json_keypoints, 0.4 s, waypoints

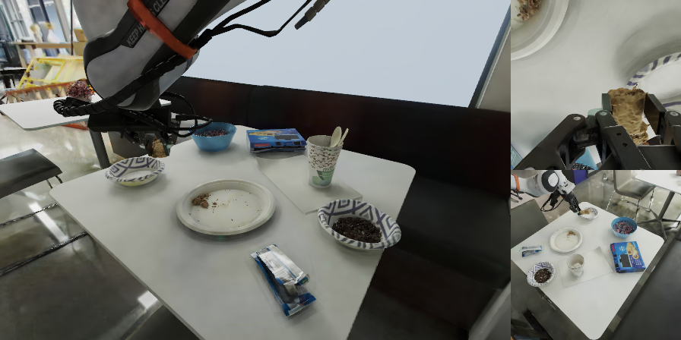R 805 171 111, 27 -29 -92, 75 67 1, 38. Camera 268 471 345, 55 -70 -45, -79 -62 0
{"arm": {"points": [772.4, 205.8, 220.8, 783.3, 151.3, 110.5, 826.8, 190.0, 111.0]}}

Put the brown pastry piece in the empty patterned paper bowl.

{"arm": {"points": [806.3, 184.5, 212.0, 856.6, 138.1, 109.3, 873.9, 192.9, 109.1]}}
